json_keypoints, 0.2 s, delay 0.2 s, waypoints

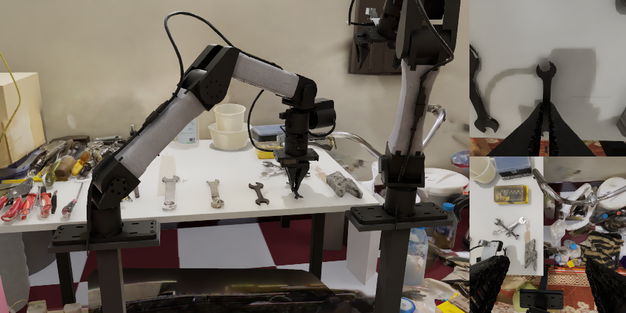R 272 -356 310, 43 2 -90, -2 -100 -3, 94. L 190 -127 21, 1 0 -100, -2 -100 0, 9. Camera -845 166 456, 94 -13 -32, -14 -99 0
{"right": {"points": [220.0, -358.8, 418.4, 273.4, -299.4, 312.2, 271.0, -413.3, 308.5]}, "left": {"points": [189.3, -127.6, 141.1, 189.9, -142.0, 21.1, 190.6, -112.6, 21.2]}}

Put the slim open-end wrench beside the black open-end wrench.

{"right": {"points": [219.9, -358.6, 418.5, 273.2, -299.1, 312.3, 271.0, -413.0, 308.6]}, "left": {"points": [189.7, -130.4, 131.9, 187.7, -140.5, 11.8, 188.1, -117.8, 12.0]}}
